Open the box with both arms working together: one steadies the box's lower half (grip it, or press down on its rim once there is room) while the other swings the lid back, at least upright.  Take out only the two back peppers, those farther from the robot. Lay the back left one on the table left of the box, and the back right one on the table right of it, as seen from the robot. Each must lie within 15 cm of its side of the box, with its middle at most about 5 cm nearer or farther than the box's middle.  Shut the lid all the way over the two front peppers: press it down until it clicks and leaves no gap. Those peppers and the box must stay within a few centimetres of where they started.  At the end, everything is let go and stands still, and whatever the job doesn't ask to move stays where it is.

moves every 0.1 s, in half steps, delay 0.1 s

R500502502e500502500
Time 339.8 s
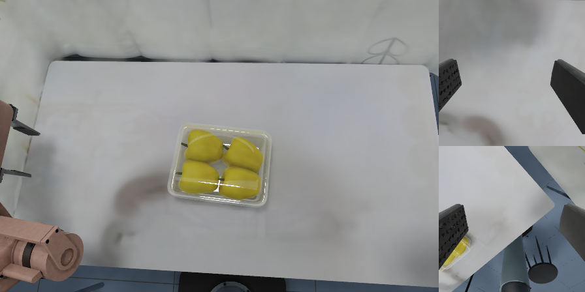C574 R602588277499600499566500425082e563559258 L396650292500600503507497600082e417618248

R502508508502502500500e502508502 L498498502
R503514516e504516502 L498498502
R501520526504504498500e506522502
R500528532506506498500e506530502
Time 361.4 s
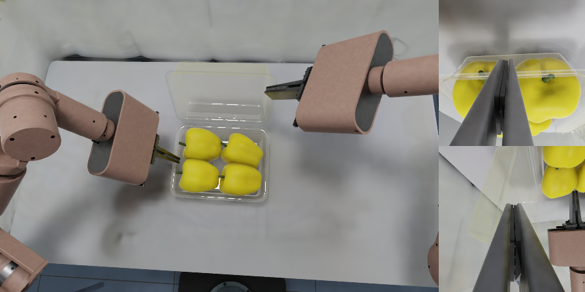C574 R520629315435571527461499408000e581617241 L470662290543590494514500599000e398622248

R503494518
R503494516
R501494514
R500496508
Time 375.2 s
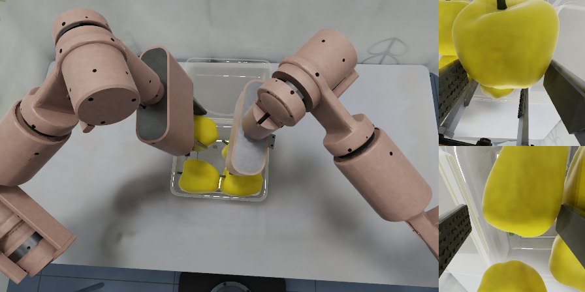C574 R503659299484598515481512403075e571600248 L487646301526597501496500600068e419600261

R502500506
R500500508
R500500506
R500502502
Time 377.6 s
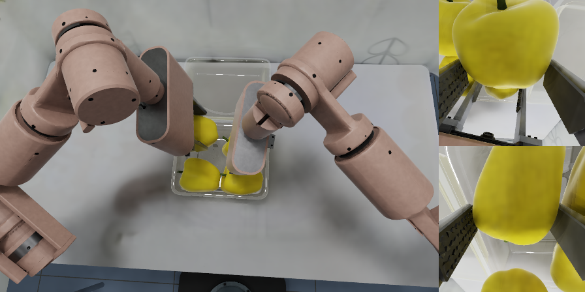C574 R503662300484597516481513403064e572600249 L487646301526597501496500600068e419600261

R500500500500500500493
R500500500500500500495
R500500500500500500506
hold
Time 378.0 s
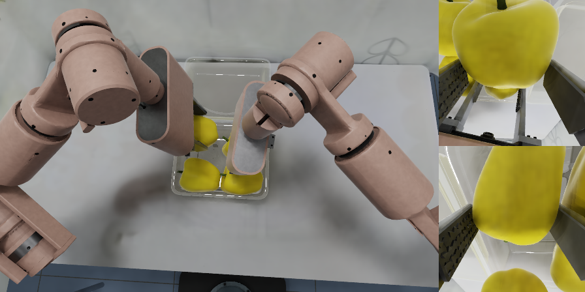C574 R503662300484597516481513403063e572599249 L487646301526597501496500600068e419600261

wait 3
R500492500
R500484500
R500466500
R500452500
R500432502
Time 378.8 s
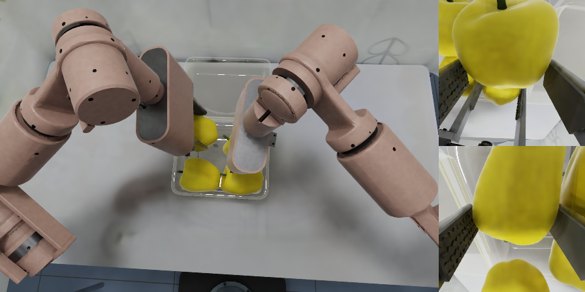C574 R504656300485598515481512403063e572597250 L487646301526597501496500600068e419600261

R500414502
R498446502
R498484502
hold
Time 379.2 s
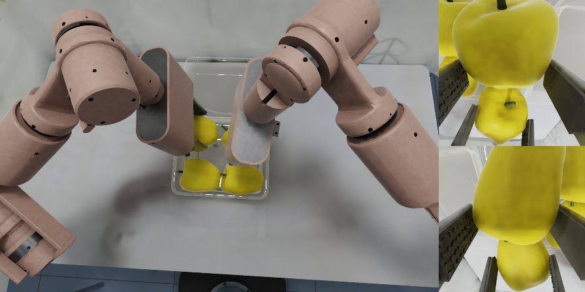C574 R504645300484597516481513403063e572591253 L487646301526597501496500600068e419600261

hold
R532480494500500496500 L470480492498500500500
R563460487500500494500 L439460483494500500500
R556468491 L447470489
R534482498500500496500 L468482494498500500500
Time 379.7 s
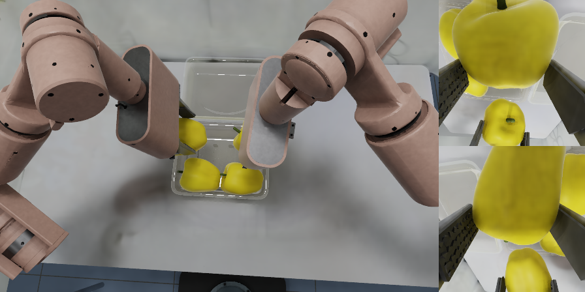C574 R512640298487598515482513403063e576591254 L479640298525597498496503600068e416600262

R526488497 L474486495
R524486497 L476486495496500500500
R524486497500500498500 L476486495
R516492499e500506498 L484490497e504506496
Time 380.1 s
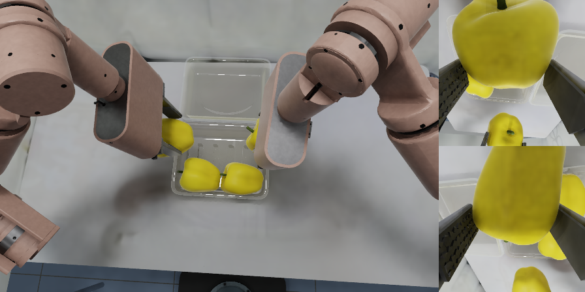C574 R517637297489598515482513402063e579590254 L474638297525597496497505600068e413600263

R512506499e500514494 L488504497e506514492
R514516495500500498500 L488516495498500500500
R518520495 L486520495
R518520497 L486518495498500500500
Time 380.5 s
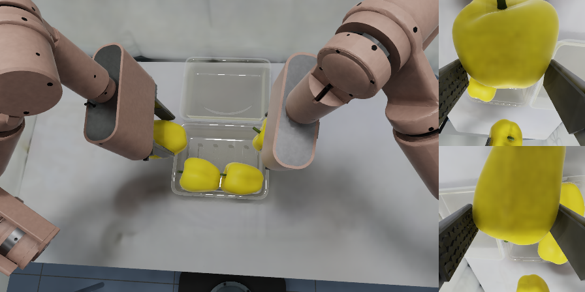C574 R520639296490598515482513403063e581592254 L471639296525597495497506600068e412603262

R516520497500500498500 L482518497
R518520497 L482518497498500500500
R516520497500500498500 L484518495e499518488
R518520497e504520492 L484518495496500500500e501520488
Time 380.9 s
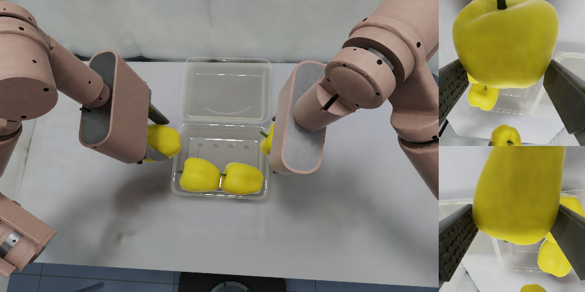C574 R524643296491598515482513403063e583596253 L467643296525597495497507600068e409606260

R516518497500500498500e501522490 L486518495
R516520495 L486518495
R516520495500500498500 L484520495
R518520497 L482520495498500500500
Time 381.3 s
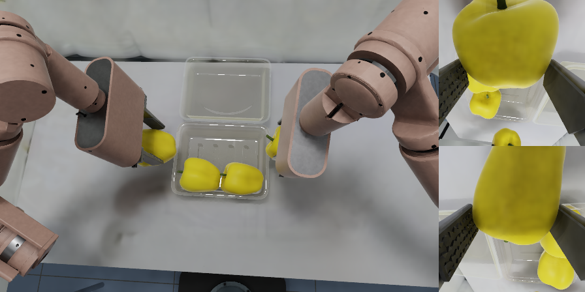C574 R527647295492599515482513403063e585599251 L464647294525597493497508600068e408609258

R518518497500500496500 L482518495
R518520497 L484518497498498500500
R516520497 L484518497
R518520497 L484518495498500500500e499516490
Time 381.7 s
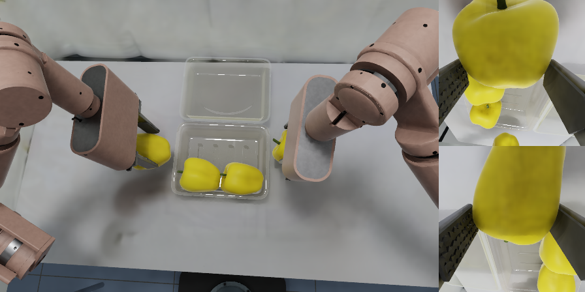C574 R530650294494599515482513403063e587602250 L461650293525596492496510599068e406611257

R518518497500500498500 L484518495e501514488
R518520497e501518490 L486518495496500500500
R516520497500500496500e501520490 L486518495
R514522495 L486518495
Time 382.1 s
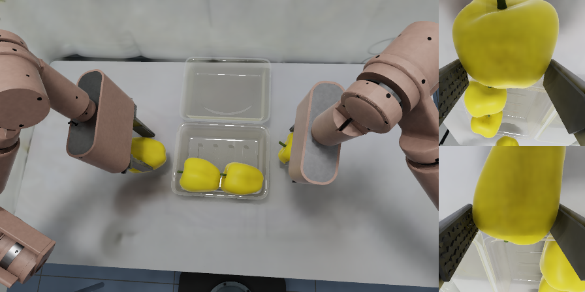C574 R534654294496599515482514403063e590605248 L458654292525596490497512599068e404615255

R512520497 L486522497
R514522497 L488522497
R512524497 L490522497
R510526497 L492524498
